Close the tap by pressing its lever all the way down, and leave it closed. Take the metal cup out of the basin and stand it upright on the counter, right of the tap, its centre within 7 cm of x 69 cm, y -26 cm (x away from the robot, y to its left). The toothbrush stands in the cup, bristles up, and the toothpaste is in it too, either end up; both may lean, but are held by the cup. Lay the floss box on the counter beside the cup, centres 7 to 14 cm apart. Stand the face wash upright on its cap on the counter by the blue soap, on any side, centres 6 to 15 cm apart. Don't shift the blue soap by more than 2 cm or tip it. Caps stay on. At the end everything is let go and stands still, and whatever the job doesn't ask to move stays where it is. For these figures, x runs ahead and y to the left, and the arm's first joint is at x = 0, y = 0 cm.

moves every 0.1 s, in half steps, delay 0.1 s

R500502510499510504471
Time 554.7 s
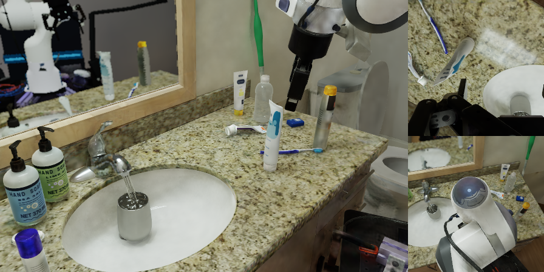C528 R548578432490597524471520406088e654495352

R500504520500522507471
R500506537499540514474
R500510553500552520484
R500512563500562523494
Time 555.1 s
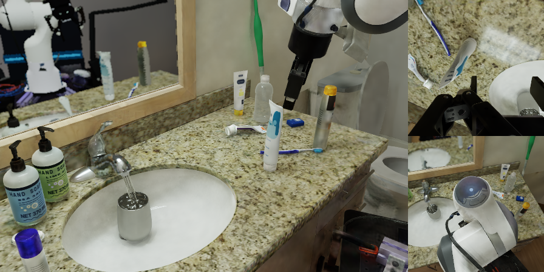C528 R548578434489596525460519410062e653495351

R501516568499568524500
R498516569499572524500
R497516570501574526500
R496514565499570524500
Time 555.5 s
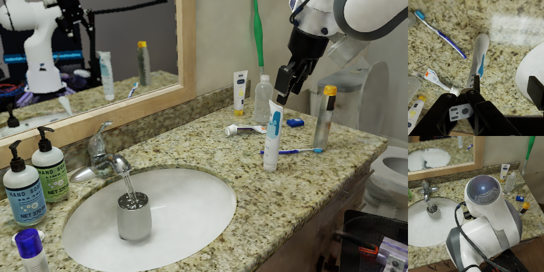C528 R549580444486595529432512428059e647492350

R496512562500566523500
R496510552500554520500
R495506546500546517500
R494502531499530512500
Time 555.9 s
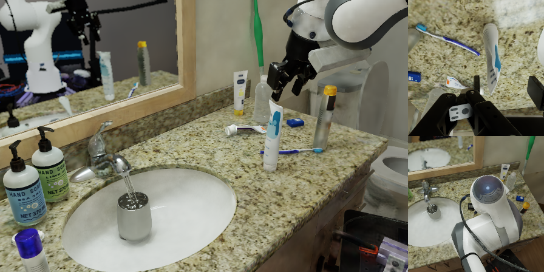C528 R549582452486593533412504452059e640490350

R494498521500520507500
R492494514500510503500
R493492510500506503500
R493492510
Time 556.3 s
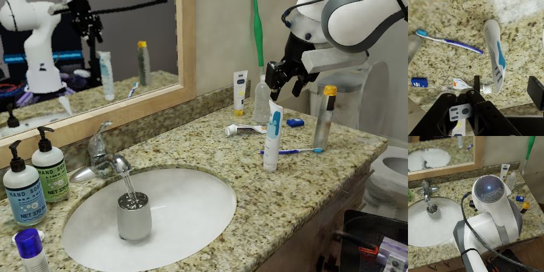C528 R549583454486593534408501460059e637489350

R494492508
R494494508
R495496506
R498500503
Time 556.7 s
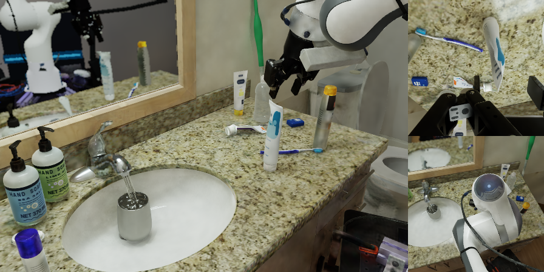C528 R548582454486593534408500461059e636489350

hold
hold
hold
hold
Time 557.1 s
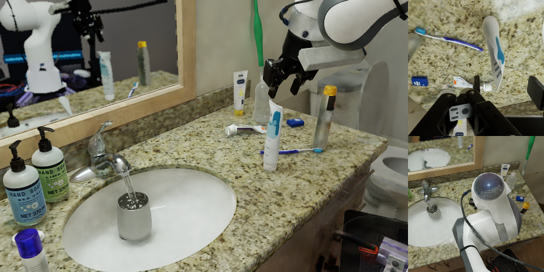C528 R548582455486593534408500462059e635488351

hold
R496522505500498500500
R494546511500494500500
R491564516500494500500
R494576518500494497500
R497570518500494497500
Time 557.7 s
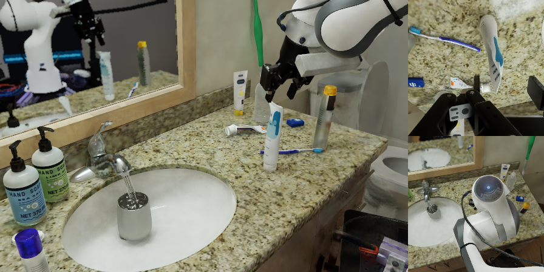C528 R546587456484593534408499461059e633487354

R498560519501494496500
R501546516502494497500
R502536514
R504522508
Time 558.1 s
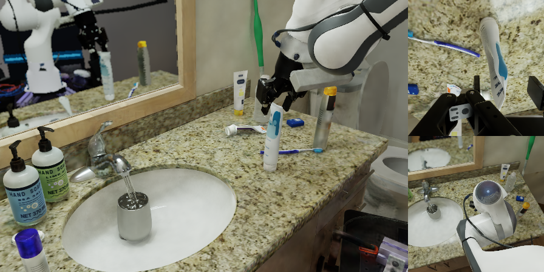C528 R545595459484593533408499460059e627485360

R505514504
R506506502502498497460
R507502500502498497460
R507500500501498498460
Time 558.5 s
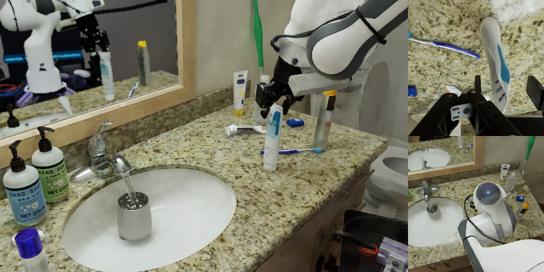C528 R545597459484593533408499460052e625484362

R506500499501498498460
R506500499501498498463
R506502499501498498472
R506502499501500498480
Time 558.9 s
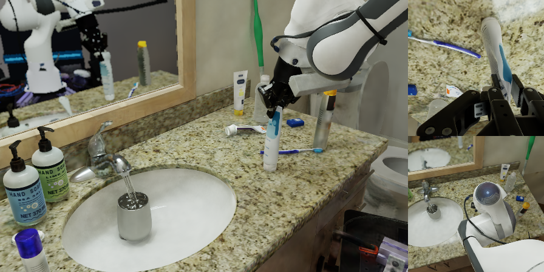C528 R545597460485593534409500459019e625484362

R504502498500500500480
R504502498500500500480
R504502498
R502502497
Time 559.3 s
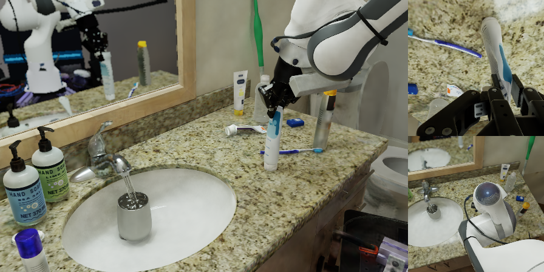C528 R545597460485593534409500459019e625484362

R501502496
R501502496
R501500496
R501500496
R501502496
R501502496
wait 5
R494470495
R489442492
R451422468500492500490
R412404451500486503490
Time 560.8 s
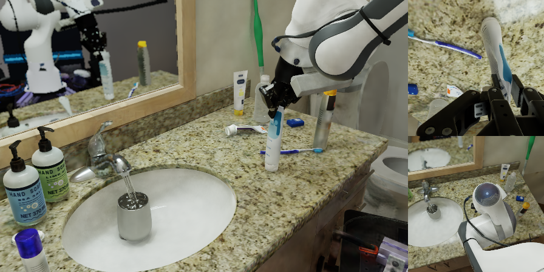C528 R545596458485593534409501458019e626485360

R369408429500478503490
R342422411499474502490
R327440404497472500490
R319452401497472500490
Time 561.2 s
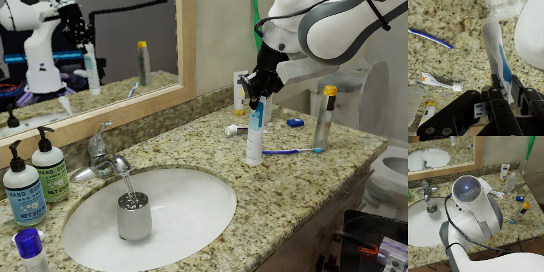C528 R532587449481592533414500449019e630486358

R314466405497472498490
R308474406497474498490
R303480406494474498490
R301484405494474498490
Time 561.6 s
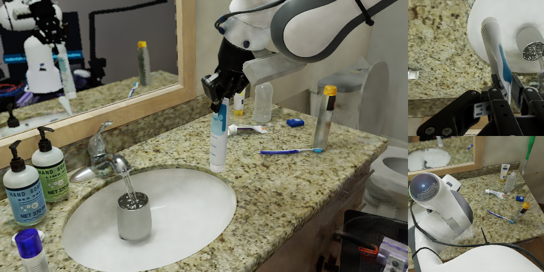C528 R506581430475592531425501434019e622484362

R298486406494472498490
R298488406494472498490
R297490404497472498490
R295494406497474498490
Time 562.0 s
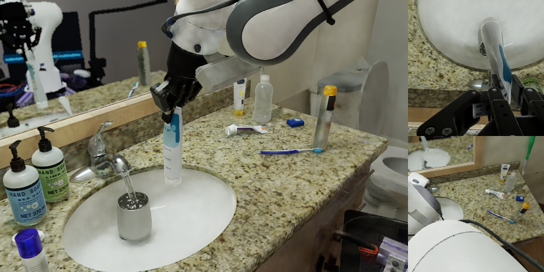C528 R481580414470592525436500423019e608484369

R294498405497474498490
R292502404497474498490
R292508404497474498490
R294512405497474498490
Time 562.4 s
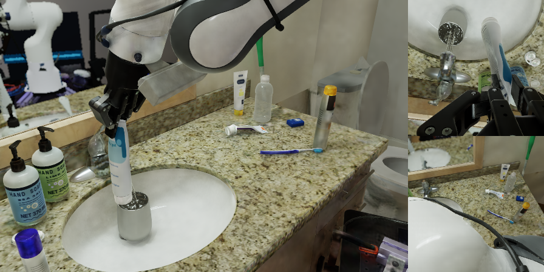C528 R456581398467592521449501414019e590488376

R308518416496476499490
R324520425496480499490
R357530447496484499490
R383536462497486498490
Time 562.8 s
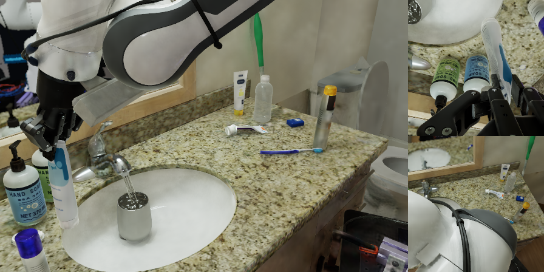C528 R433584384465592516460501408019e572497379

R419544481498492499490
R445546493
R463538502
R469526504
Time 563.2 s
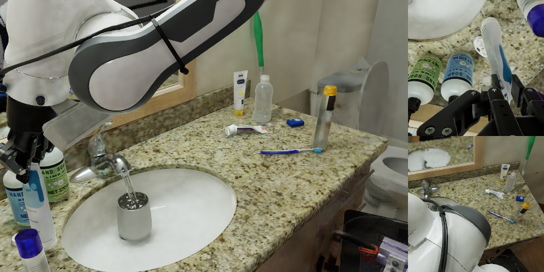C528 R424593380466593514465501406019e562505381

R470516503
R470512503
R472504501
R472500501
